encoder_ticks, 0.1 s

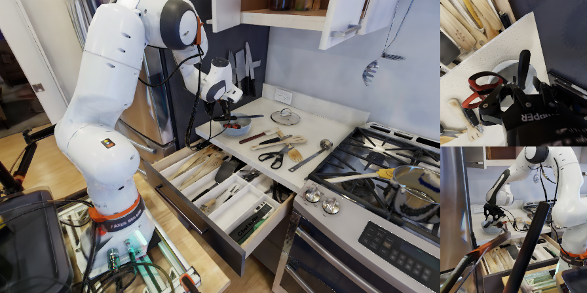R joints 10 30 14 -116 12 171 38, 645 280 107, 33 28 -90, 43 81 41, 46. Camera -36 -496 639, 52 63 -58, 76 -65 -2
2157,2391,2208,728,2188,3991,2481,46

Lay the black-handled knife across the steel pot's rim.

2183,2441,2183,770,2178,4003,2491,46
